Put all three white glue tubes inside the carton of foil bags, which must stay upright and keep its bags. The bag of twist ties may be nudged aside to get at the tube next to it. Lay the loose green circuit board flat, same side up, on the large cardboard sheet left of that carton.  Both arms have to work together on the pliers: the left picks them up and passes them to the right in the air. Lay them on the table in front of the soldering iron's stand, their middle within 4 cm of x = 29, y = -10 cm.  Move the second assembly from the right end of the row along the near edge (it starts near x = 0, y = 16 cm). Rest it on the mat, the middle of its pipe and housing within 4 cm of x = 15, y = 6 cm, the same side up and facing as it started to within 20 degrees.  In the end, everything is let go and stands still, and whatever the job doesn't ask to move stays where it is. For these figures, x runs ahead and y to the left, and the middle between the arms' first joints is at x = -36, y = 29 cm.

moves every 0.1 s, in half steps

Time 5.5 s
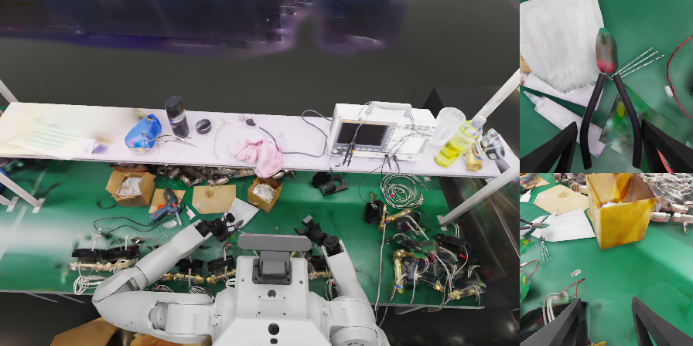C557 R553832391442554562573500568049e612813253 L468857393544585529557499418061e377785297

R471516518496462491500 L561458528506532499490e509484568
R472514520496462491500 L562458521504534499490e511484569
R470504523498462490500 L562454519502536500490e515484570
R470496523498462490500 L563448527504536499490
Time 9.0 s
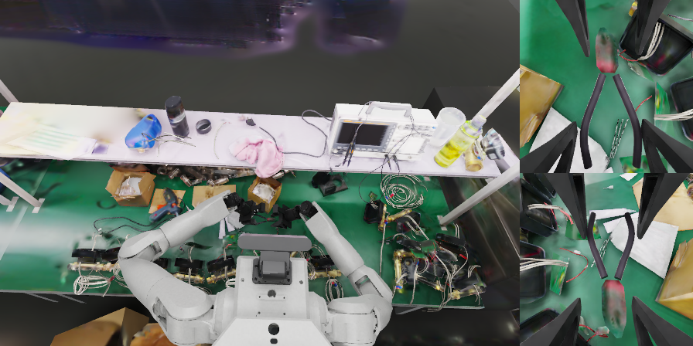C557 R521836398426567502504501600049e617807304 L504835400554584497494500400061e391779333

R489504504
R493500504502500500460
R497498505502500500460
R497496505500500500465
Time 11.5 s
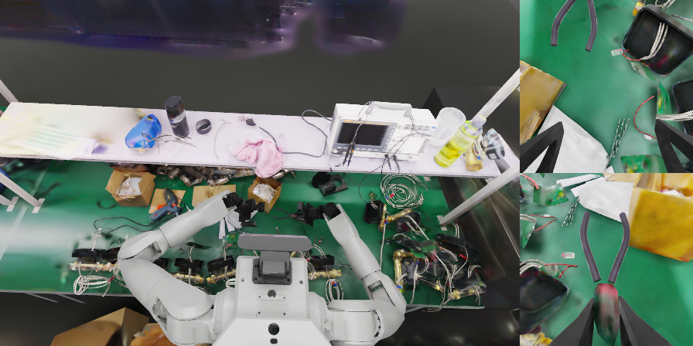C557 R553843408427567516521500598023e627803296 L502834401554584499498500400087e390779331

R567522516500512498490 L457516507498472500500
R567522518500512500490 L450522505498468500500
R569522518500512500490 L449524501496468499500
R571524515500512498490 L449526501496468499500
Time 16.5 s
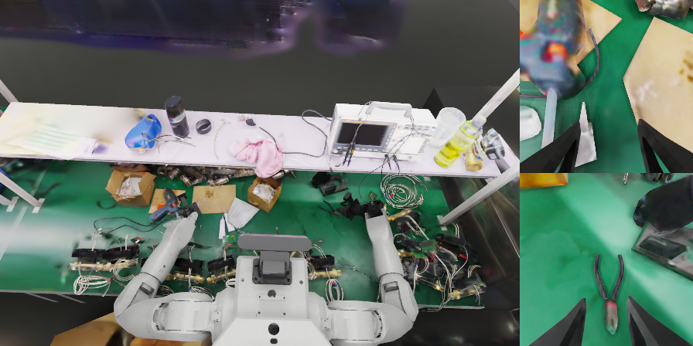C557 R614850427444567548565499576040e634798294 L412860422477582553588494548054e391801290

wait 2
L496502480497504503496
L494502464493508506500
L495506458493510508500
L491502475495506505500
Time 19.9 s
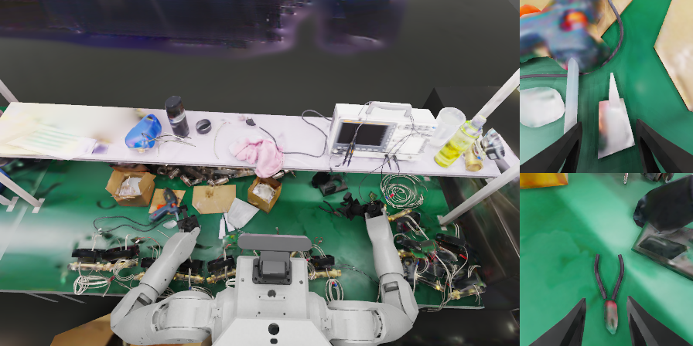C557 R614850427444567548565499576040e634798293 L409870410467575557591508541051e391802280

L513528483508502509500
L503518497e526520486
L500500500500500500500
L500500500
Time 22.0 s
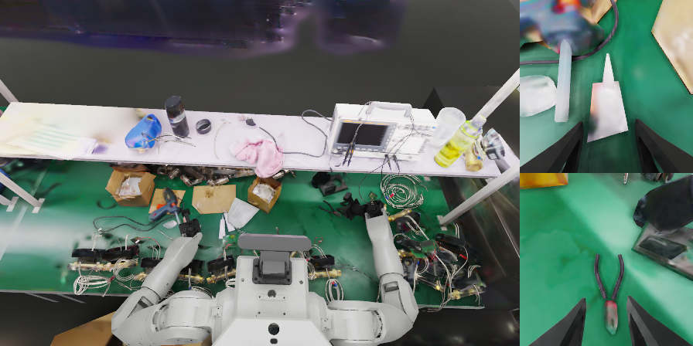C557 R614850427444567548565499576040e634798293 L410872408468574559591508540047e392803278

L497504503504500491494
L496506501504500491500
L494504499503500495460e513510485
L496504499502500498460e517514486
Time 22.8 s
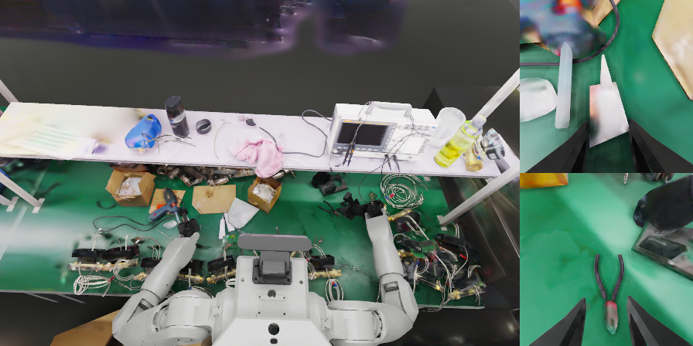C557 R614850427444567548565499576040e634798293 L410871409473574561592502538038e393804276

L549450516500516500490e507504503
L554464521500520502490e514510509
L559472526500520502490
L569474524500520500490
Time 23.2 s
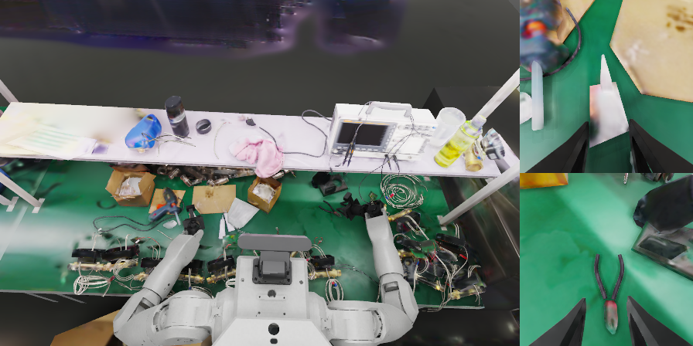C557 R614850427444567548565499576040e634798293 L420865412480575563597505526038e394804278

L569470526502522500490
L561466528502520502490
L559466528500520502490e516510525
L562464530500520502490e518510527
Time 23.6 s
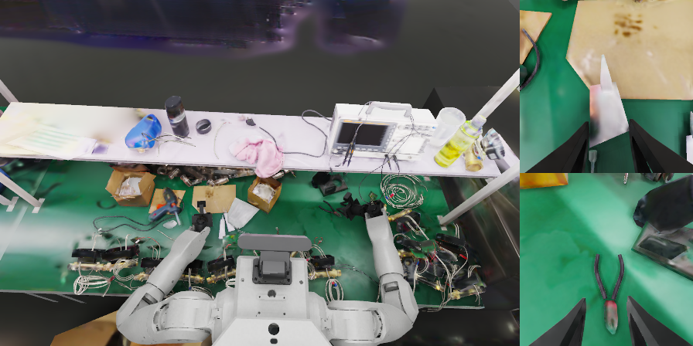C557 R614850427444567548565499576040e634798293 L433860416488575565599506511038e395804283

L563464527502518500490
L565460527502518500490
L561458526502518502490
L559458526502518500490
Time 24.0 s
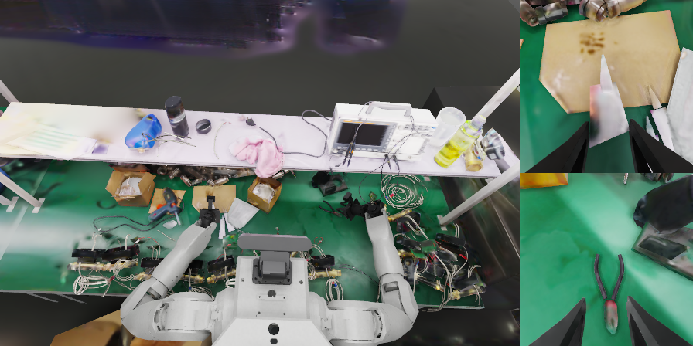C557 R614850427444567548565499576040e634798293 L445854420496576565600507498038e396805289

L559456526502518500490
L559456526502516502490e496486548
L565452527502518502490e493484555
L568444530502520500490
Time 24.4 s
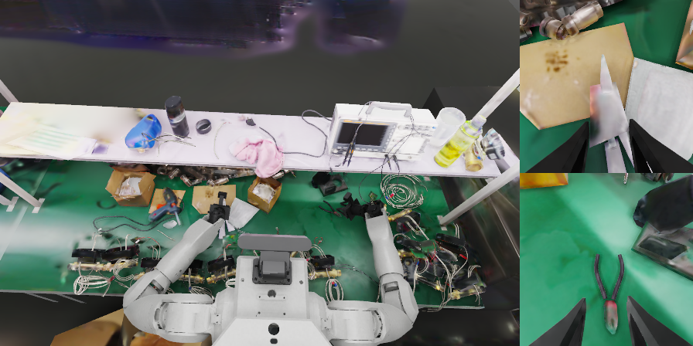C557 R614850427444567548565499576040e634798293 L459848423505576564599506484038e397804298

L568430541502520502490
L583422543503524503490
L601416542504526501490e508470592
L608416538504528499490e507462597
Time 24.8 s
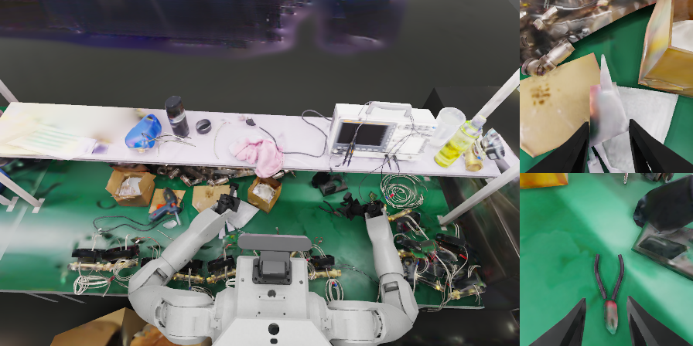C557 R614850427444567548565499576040e634798293 L475837429514577563595508469038e399801310

L594418539502526500490e508460594
L581414544505522503490e514460591
L551432538506514501490e510472563
L524462524504506499490e507486531
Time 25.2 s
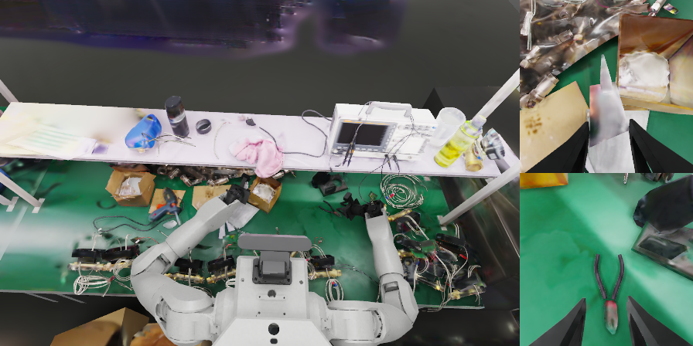C557 R614850427444567548565499576040e634798293 L487824436521575563590510458038e400795323

L505492505
L501510496
L503506495
hold
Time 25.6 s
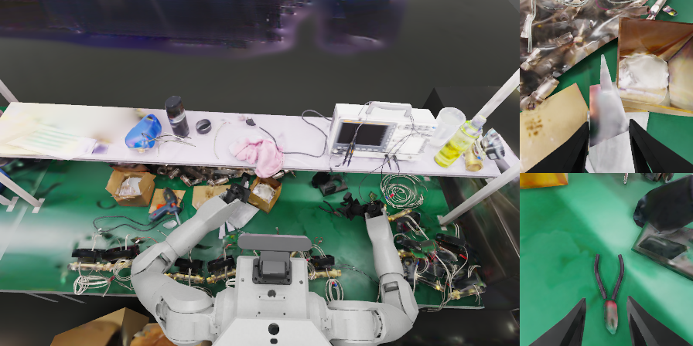C557 R614850427444567548565499576040e634798293 L487824435521575562590510458038e401795324

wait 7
L523506509499498504490
L545514517495498507490
L568516522493498508490e555500554
L575510525495498505490e554490562
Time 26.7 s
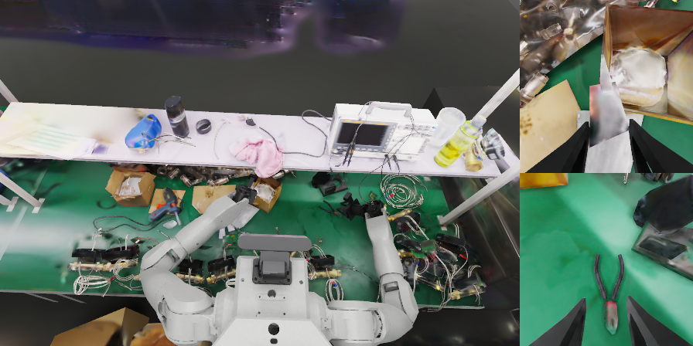C557 R614850427444567548565499576040e634798293 L496831436516580558590512458038e409797329

L565500535497498507490
L552496542500494508490
L556514531492496510490e555474566
L560528524486498511490e551460575
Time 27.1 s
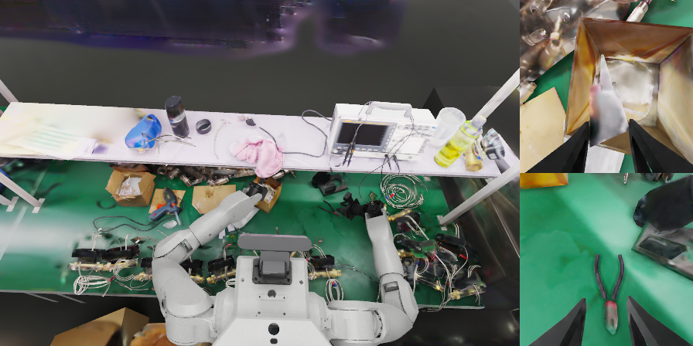C557 R614850427444567548565499576040e634798293 L507835440509584554590516460038e420794340

L536534533478496513490
L516530544476492513490
L504520538480492512490
L500518527484494512490e524434564
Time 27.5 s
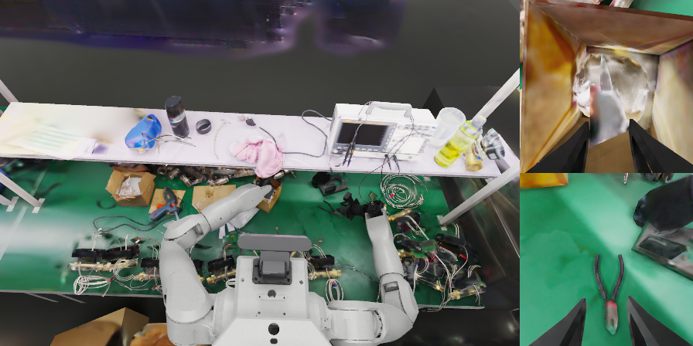C557 R614850427444567548565499576040e634798293 L511843444500592538590517460038e429785354

L498520517484496510490e520440555
L493524514484496510490
L492506520493496506490
L499500513e502462526
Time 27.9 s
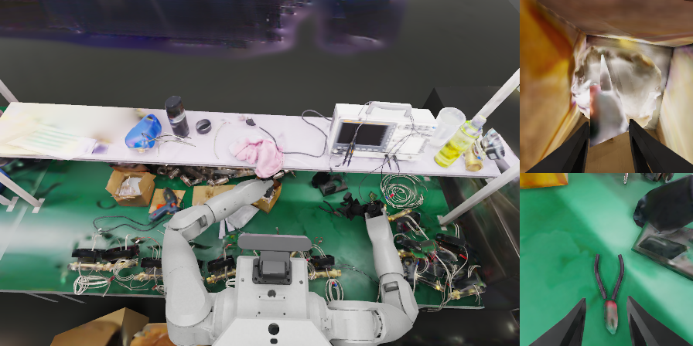C557 R614850427444567548565499576040e634798293 L510848445494595529590517461037e432777361

L498502502500500502514e493456526
L496494509502500502514
L497466515513500493513
L496454509523502491500e452460506
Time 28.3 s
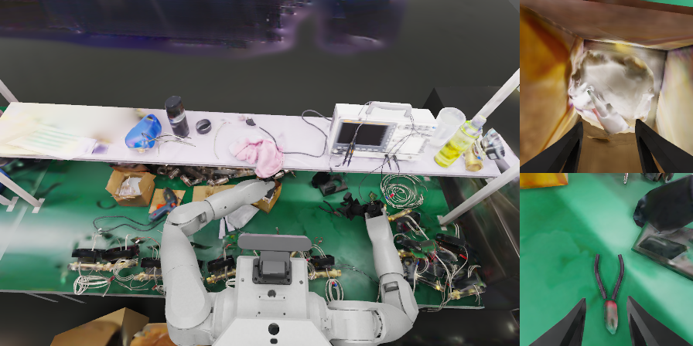C557 R614850427444567548565499576040e634798293 L512847445497594534590518460049e429771363

L492440502528504488500e431448505
L484424510534506487500
L491416498530506487500
L496434470521508491500
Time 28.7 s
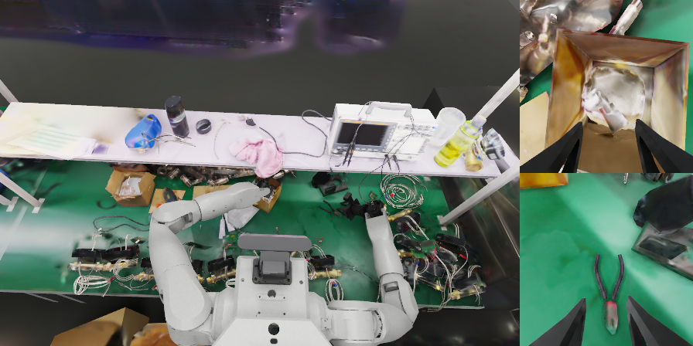C557 R614850427444567548565499576040e634798293 L511833444506586551590518459050e417765362

L507460449507510496500
L510478443498512500500
L515488437494512501500e482482500
L513492438496512501500e484482501
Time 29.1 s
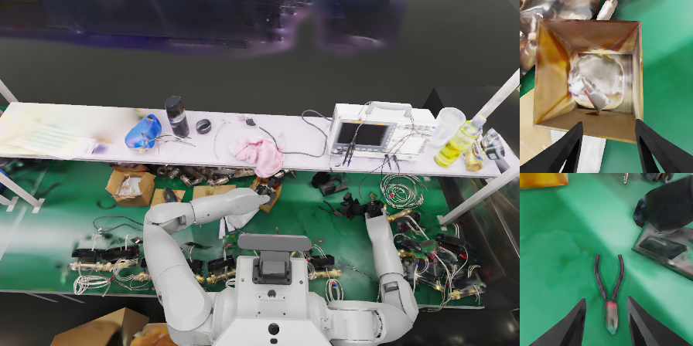C557 R614850427444567548565499576040e634798293 L516830430512586549586516451050e412763361

L514492444500510500539
L510494451504510499539
L514502444507512496525
L516510433509512496507
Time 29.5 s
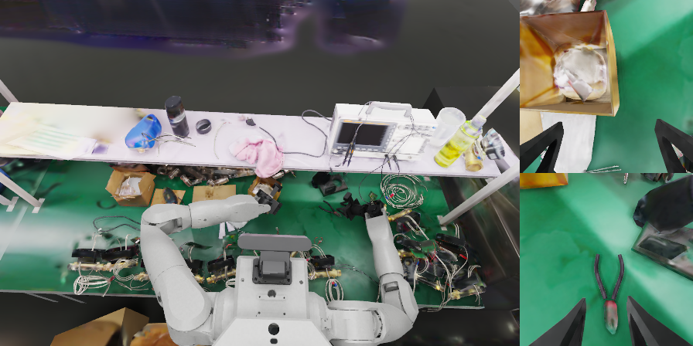C557 R614850427444567548565499576040e634798293 L519828420517584552582517445087e409763359

L513516438505510497500
L515520437507512494500
L517514439510512492500e481546461
L514514442509510492500e482552455
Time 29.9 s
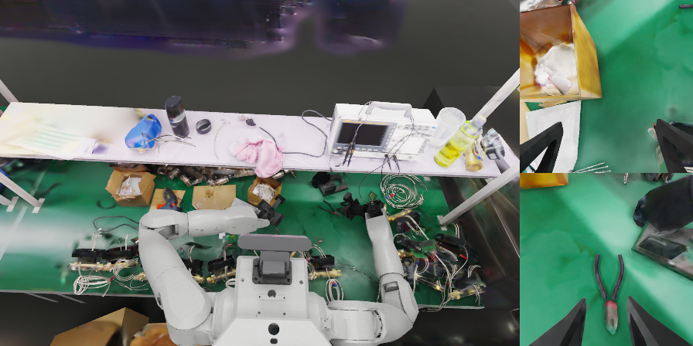C557 R614850427444567548565499576040e634798293 L524831409525579555578518440088e406768355

L515524429505510493500e484554454
L518526422505512495500
L517518435505510495500
L517514439505508495500e493546459
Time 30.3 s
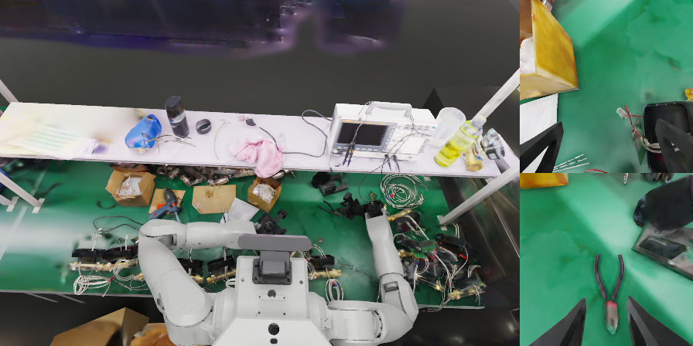C557 R614850427444567548565499576040e634798293 L528835395532577556573518434088e404776348

L520508440505508493500e495556450
L519510438503508493500e497554449
L517526419497508497500
L518520424500506498500
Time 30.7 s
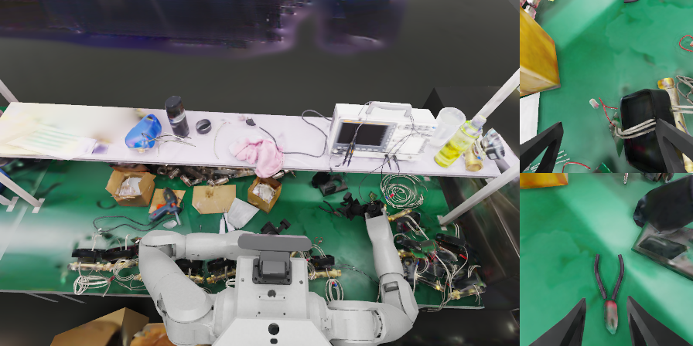C557 R614850427444567548565499576040e634798293 L532837382537574555570516431088e404785340

L520506442503506497500e504542460
L522502448503506495500e506546454
L520506442501504496500
L519516437495504497500
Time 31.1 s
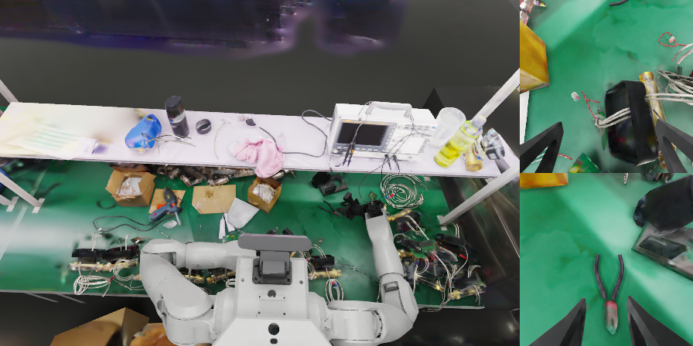C557 R614850427444567548565499576040e634798293 L535838372541572556568517429088e405791333

L517508453498504498500
L510500479e505528468
L508494488e505528464
L506502478500500498500
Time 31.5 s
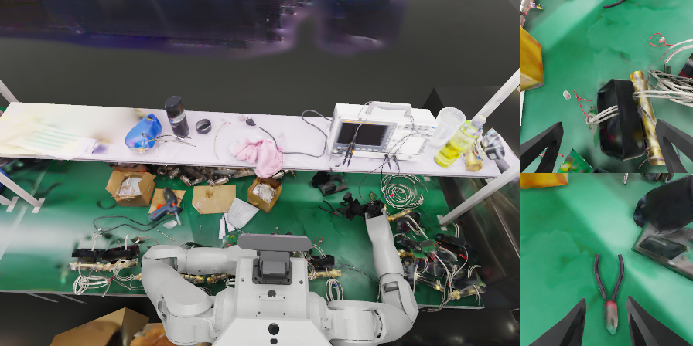C557 R614850427444567548565499576040e634798293 L537837369541571557568517429088e406795329

L509512465
L507504478
L507498486502502498500e504516479
L506496489e503518475
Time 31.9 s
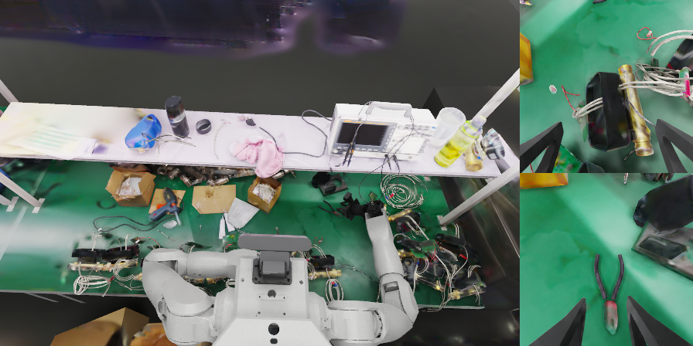C557 R614850427444567548565499576040e634798293 L538838365543571555567516428088e407798326

L504502483
L503504485
L503500493
hold
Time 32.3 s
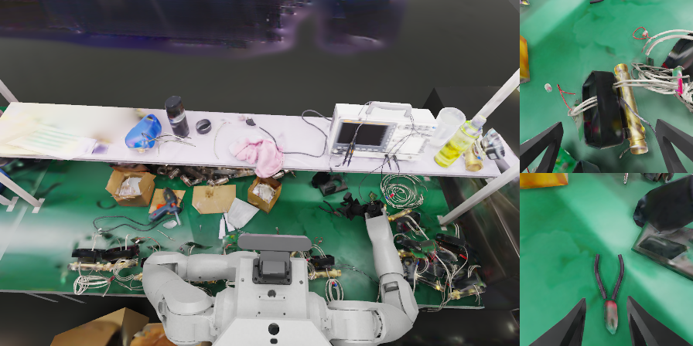C557 R614850427444567548565499576040e634798293 L539838363543572555567515427088e408800324

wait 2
L500524502500494502500
L501550504501488504500
L507568505499488506500
L509570504499488506500e536546449
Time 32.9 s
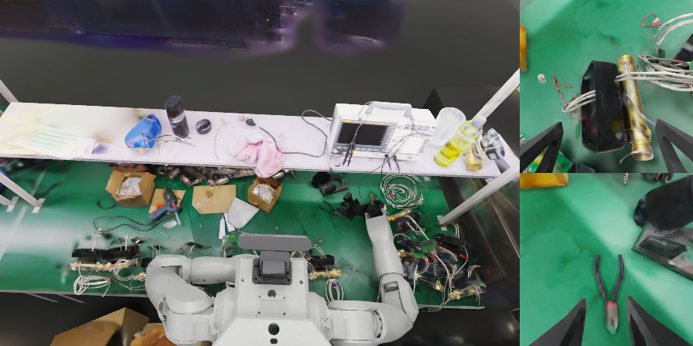C557 R614850427444567548565499576040e634798293 L539847364537572558571518432088e411803321

L514554519500492502500e535542452
L517552523e533534462
L519554520
L518544527
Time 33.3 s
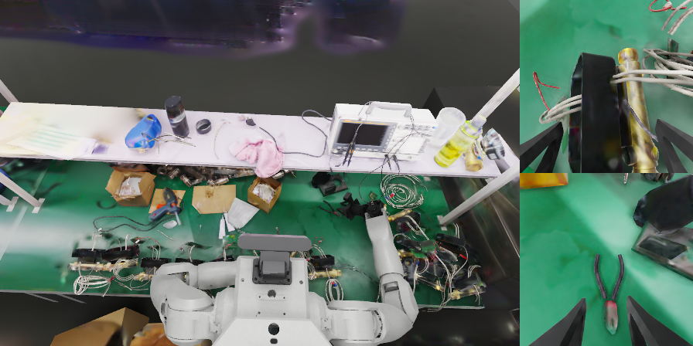C557 R614850427444567548565499576040e634798293 L542858367535574558572518433088e417809315

L514522526
L506504519e515514484
L502498510502498500460e509514476
L500504500500498500460
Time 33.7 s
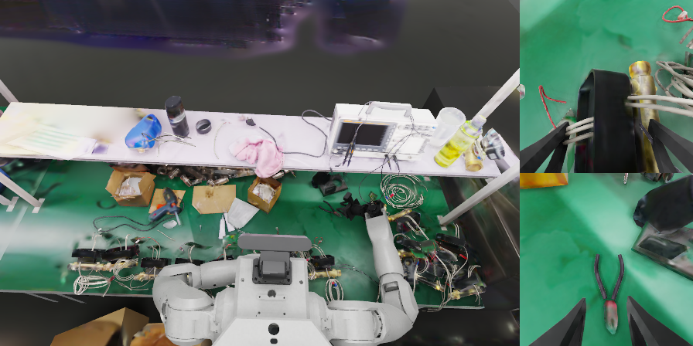C557 R614850427444567548565499576040e634798293 L543858372535572561573520435064e419811314

L503508487496502501460
L501502496498502500460
L503504495496502499460e504510481
L503506495496502501460e505512476
